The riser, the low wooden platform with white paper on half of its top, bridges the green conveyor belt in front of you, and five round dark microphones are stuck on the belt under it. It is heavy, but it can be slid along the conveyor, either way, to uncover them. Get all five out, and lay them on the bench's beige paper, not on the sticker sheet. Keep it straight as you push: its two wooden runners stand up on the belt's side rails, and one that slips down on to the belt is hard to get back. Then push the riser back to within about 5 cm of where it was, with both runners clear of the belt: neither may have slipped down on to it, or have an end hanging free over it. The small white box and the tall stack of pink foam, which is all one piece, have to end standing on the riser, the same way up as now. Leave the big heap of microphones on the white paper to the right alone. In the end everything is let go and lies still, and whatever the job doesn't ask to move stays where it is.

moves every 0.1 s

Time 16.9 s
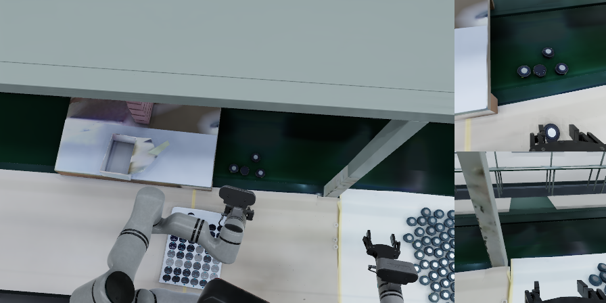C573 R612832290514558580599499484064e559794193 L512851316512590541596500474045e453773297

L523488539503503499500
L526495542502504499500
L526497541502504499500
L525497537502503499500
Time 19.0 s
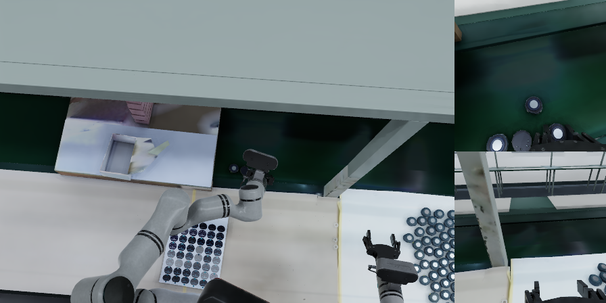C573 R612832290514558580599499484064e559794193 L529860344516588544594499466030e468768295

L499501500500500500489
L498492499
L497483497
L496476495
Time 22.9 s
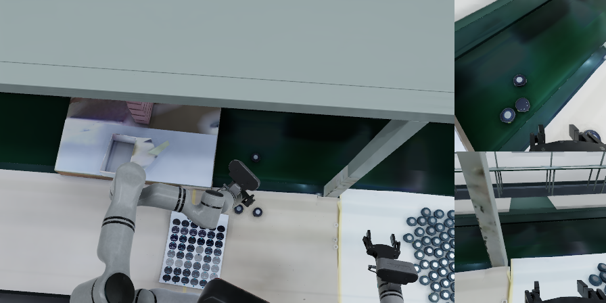C573 R612832290514558580599499484064e559794193 L515849328531591529565502424045e441755309

L482498526498518501500
L483498527498516500500e480484504
L484498526498516501500e486488502
L484498524498516501500
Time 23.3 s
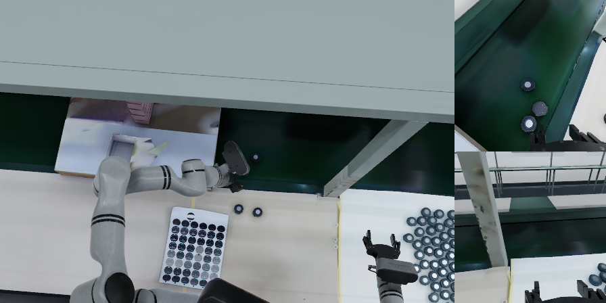C573 R612832290514558580599499484064e559794193 L507849338535592517540502408045e434749311

L486497523498515500500
L487498522498514500500
L489500515497510500500
L494501507497507500500
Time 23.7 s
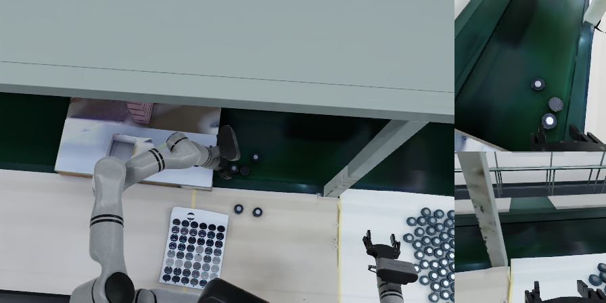C573 R612832290514558580599499484064e559794193 L502848347537593509521501402045e433750311

L499501501498503500500
hold
L503500498
L503500499
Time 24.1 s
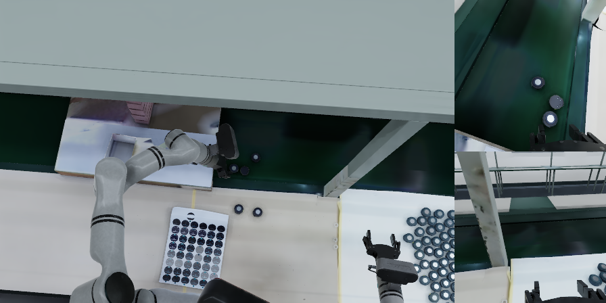C573 R612832290514558580599499484064e559794193 L501849347537593508520500402045e434750311

L503500499
L502499499
hold
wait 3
L504509502
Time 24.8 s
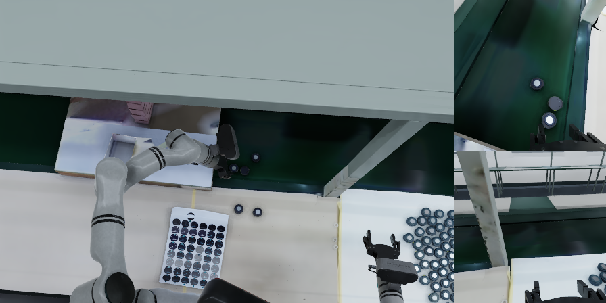C573 R612832290514558580599499484064e559794193 L502849347537593508520500402045e435751310

L508519504
L511524501
L513524499
L511520499
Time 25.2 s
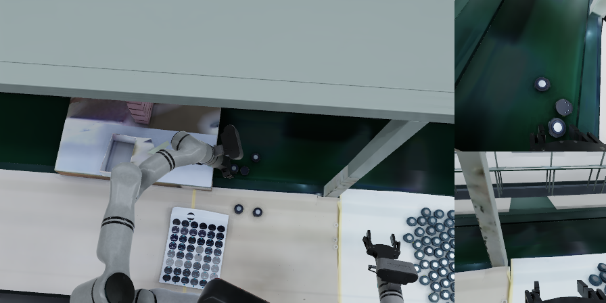C573 R612832290514558580599499484064e559794193 L505857349537593508520500402045e442757309

L509515497
L505508498500500500473
L502503498500500500473
L500501500500500500481
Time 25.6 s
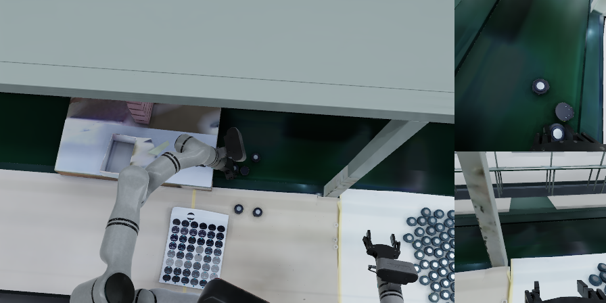C573 R612832290514558580599499484064e559794193 L507860348537593508520500402029e445759307

L499501500500500500489
L500501500500500500489
L500501499500501500489
L497493498
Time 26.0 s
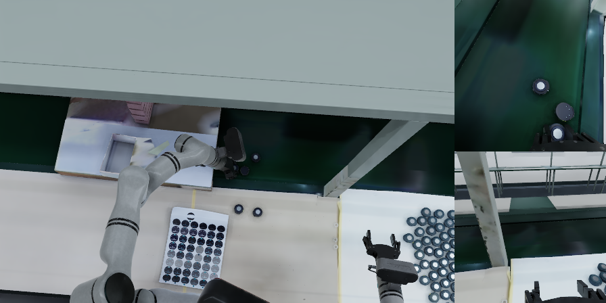C573 R612832290514558580599499484064e559794193 L507860348537593507519500402029e444759308

L494485498
L492476496
L493473492
L496477493
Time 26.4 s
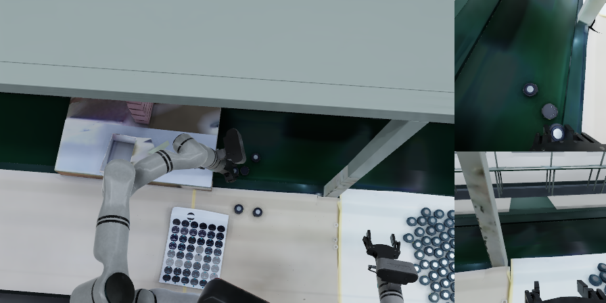C573 R612832290514558580599499484064e559794193 L507851343537593506519499402029e437753310

L496484497
L498492499
L499496502
L499499502
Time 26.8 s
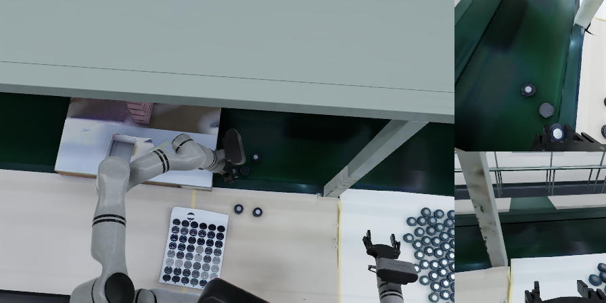C573 R612832290514558580599499484064e559794193 L506848342537593507519500402029e435750311

hold
hold
L499499502
L499499502
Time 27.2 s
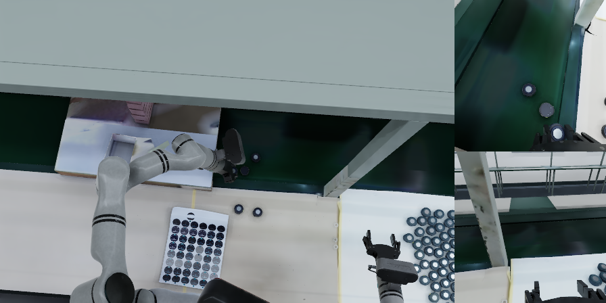C573 R612832290514558580599499484064e559794193 L506848343537593507519500402029e435749311

hold
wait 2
L502500494500495500490
L503501488500492500490
L506500480501489500490
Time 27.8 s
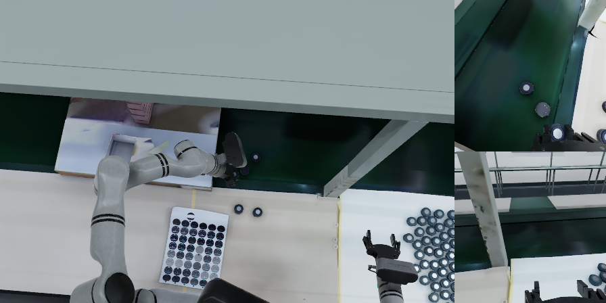C573 R612832290514558580599499484064e559794193 L507848339536593510530499404029e435748311

L507500476501485500490
L509499473501486500490
L508500474501485500490
L508501472501484501490
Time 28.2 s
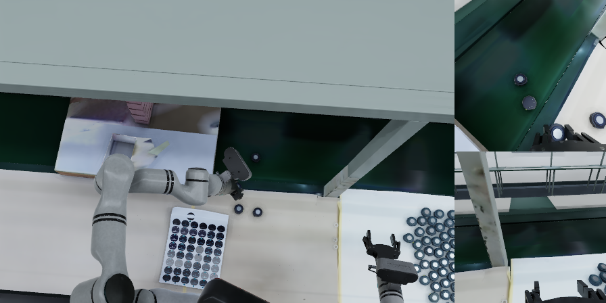C573 R612832290514558580599499484064e559794193 L509848329532593519554499416029e437746312

L509502469501484501490e512524495
L511501469501485500490e515528492
L508503467500484500490
L508503467500483501490
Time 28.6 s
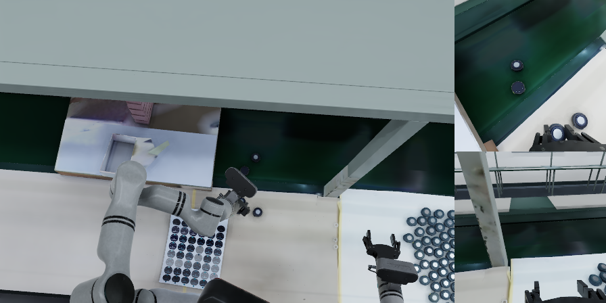C573 R612832290514558580599499484064e559794193 L512848317525593528574500433029e444755309

L510502466500483500490
L512508464500485500490
L511514462499487500490
L509520471499493500490
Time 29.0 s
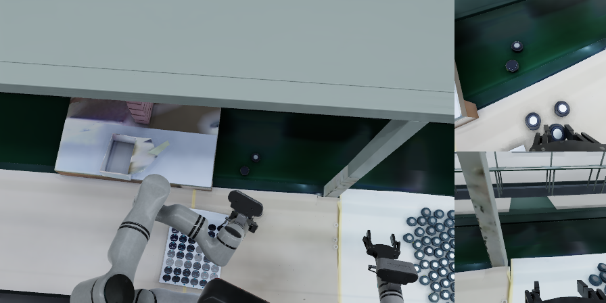C573 R612832290514558580599499484064e559794193 L516852305519593533587500450029e455764303

L506523481e509522483
L501517492e501515489
L500510494
L500504498500501501518
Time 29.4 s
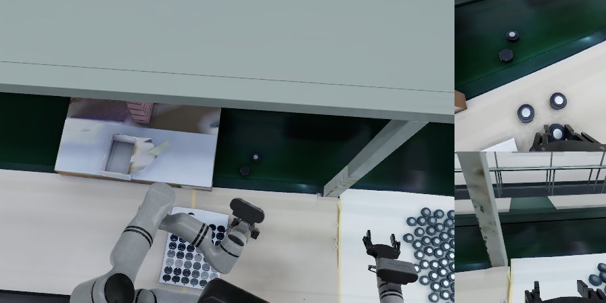C573 R612832290514558580599499484064e559794193 L517857302519593533587500451030e457769300

L500503498500501501518
L500502498500501500514
L500501498
L499501498
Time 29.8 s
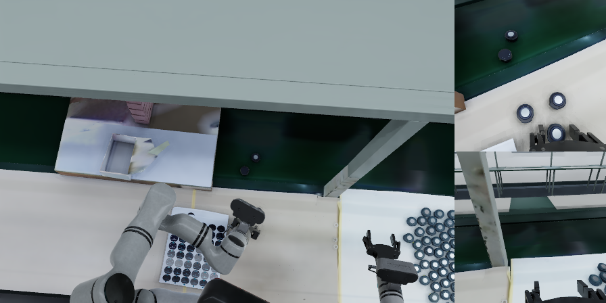C573 R612832290514558580599499484064e559794193 L517858302519592533587500451046e457769299

L499501498
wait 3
L499490498
L499480498
L499477516501497500500
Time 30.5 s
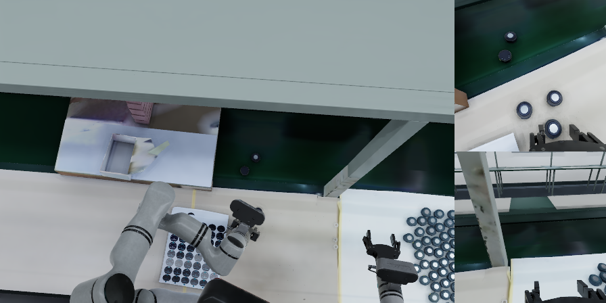C573 R612832290514558580599499484064e559794193 L517853301519593532587499450046e456768300

L497480532501494500500
L496488546502492500500
L496495551502490499500
L496497553502490499500e492498503
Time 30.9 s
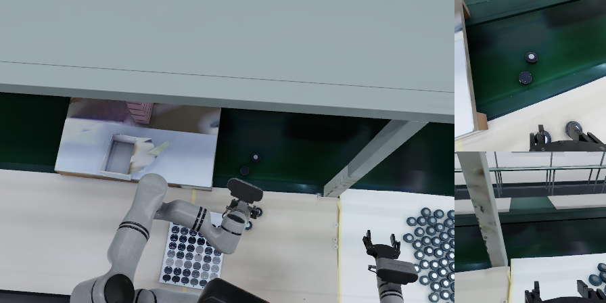C573 R612832290514558580599499484064e559794193 L516849318516592536592500460046e454764304

L497497553502490499500e495499502
L496499548502490499500
L497498543502491499500
L499497532501494499500
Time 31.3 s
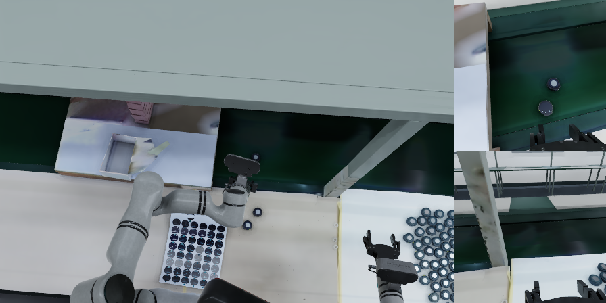C573 R612832290514558580599499484064e559794193 L514849337511591540596500472046e453763304

L500497523501496499500
L501498512
L501498505
L501498501
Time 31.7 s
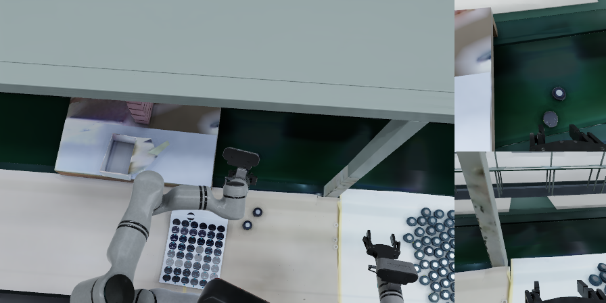C573 R612832290514558580599499484064e559794193 L514849341511591541597500475046e454762305

L501498501
L501498501
L501498502
L501499501
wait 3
L501509505
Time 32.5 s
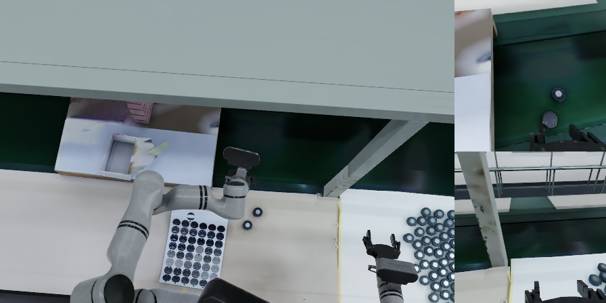C573 R612832290514558580599499484064e559794193 L514849342511591541597500475046e454762305

L503518510
L504524509
L505525508
L504520506
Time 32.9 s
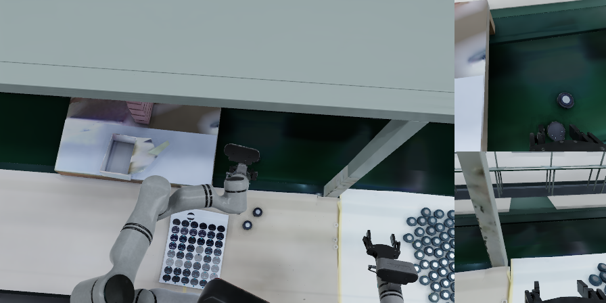C573 R612832290514558580599499484064e559794193 L514857347511590541597500475046e457765302

L504515503
L504508499499500500472
L502503497499500500472
L502500497500501500481
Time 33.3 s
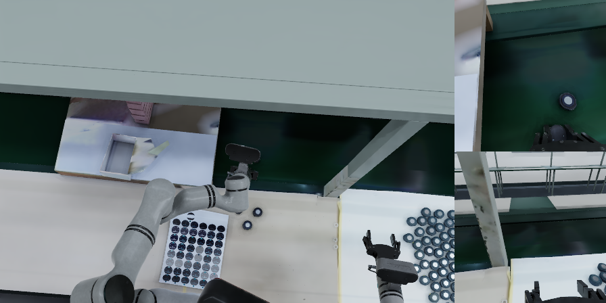C573 R612832290514558580599499484064e559794193 L515860347511591541597500475028e459766301

L501501498500501500490
L499501500500500501490
L499501500500500501490
L501493494
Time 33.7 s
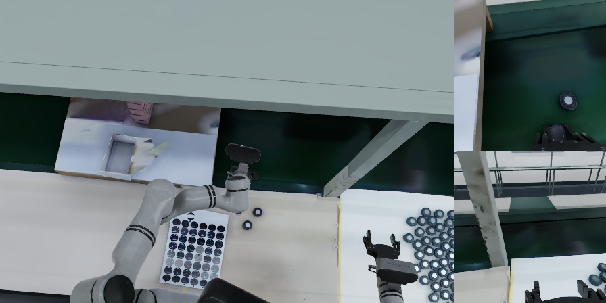C573 R612832290514558580599499484064e559794193 L516860346510591541597500475028e459765301

L500485491
L500476492
L501472491
L506476492
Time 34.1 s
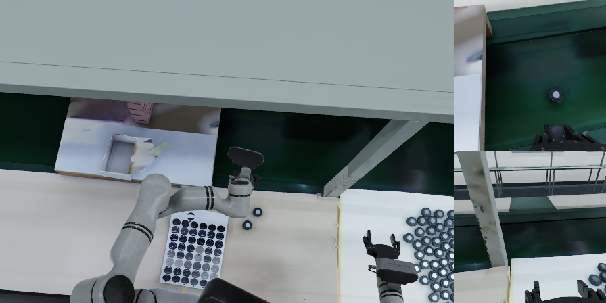C573 R612832290514558580599499484064e559794193 L517851341511591541597500474028e458763303

L505483494
L502491498e500501500
L501497500e499503499
hold
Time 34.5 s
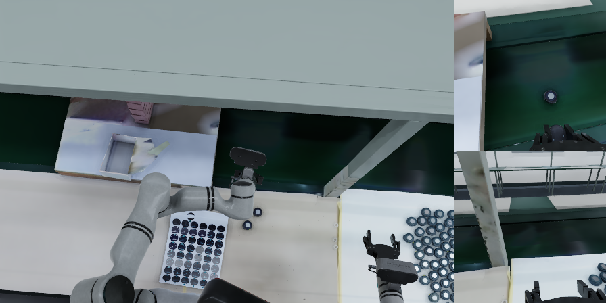C573 R612832290514558580599499484064e559794193 L518847341511591541597500475028e458762303

L499502499
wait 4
L506500492
L512500484
L524500472
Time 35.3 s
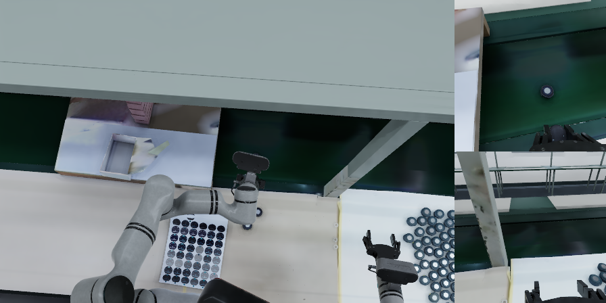C573 R612832290514558580599499484064e559794193 L521848336510591541597501475028e462763302

L530500465
L535501458
L535501458
L533508460
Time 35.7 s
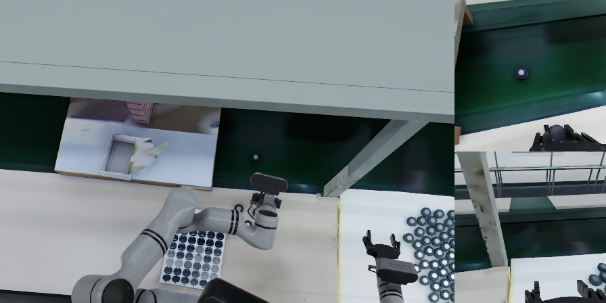C573 R612832290514558580599499484064e559794193 L533849321510591541597501475028e473764294

L530514464
L520518475
L513519485
L505513496e507497494
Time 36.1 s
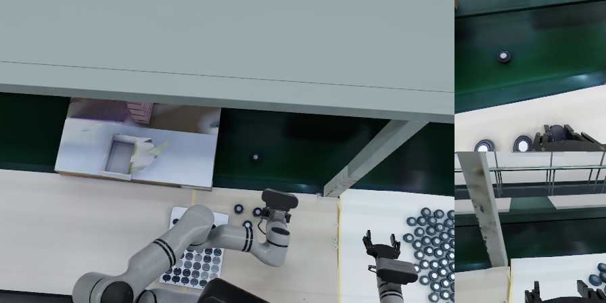C573 R612832290514558580599499484064e559794193 L539857313510591541597501475028e481766286

L503507497e505494500
L502501500500500499518
L501499503500499499518
L501499502500499499514
